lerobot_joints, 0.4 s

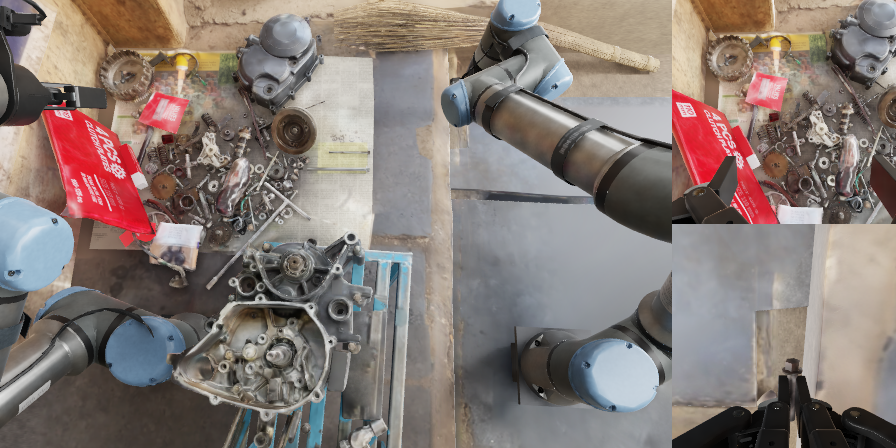R joints -62 -119 -98 -53 90 -155, 609 -226 43, 0 0 -100, -4 100 0, 6. L joints 73 -127 112 -102 -80 -16, 367 469 427, 48 2 -88, 1 -100 -1, 87. Camera 44 44 989, 25 4 -97, 5 -100 -3
{"right_j1.pos": -62.0, "right_j2.pos": -118.9, "right_j3.pos": -98.4, "right_j4.pos": -52.9, "right_j5.pos": 90.0, "right_j6.pos": -154.9, "right_grip.pos": 7, "left_j1.pos": 72.5, "left_j2.pos": -127.0, "left_j3.pos": 112.0, "left_j4.pos": -102.2, "left_j5.pos": -80.5, "left_j6.pos": -16.3, "left_grip.pos": 100}

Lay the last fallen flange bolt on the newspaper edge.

{"right_j1.pos": -55.6, "right_j2.pos": -122.3, "right_j3.pos": -92.9, "right_j4.pos": -54.9, "right_j5.pos": 89.9, "right_j6.pos": -177.1, "right_grip.pos": 0, "left_j1.pos": 72.5, "left_j2.pos": -127.0, "left_j3.pos": 112.0, "left_j4.pos": -102.2, "left_j5.pos": -80.5, "left_j6.pos": -16.3, "left_grip.pos": 100}
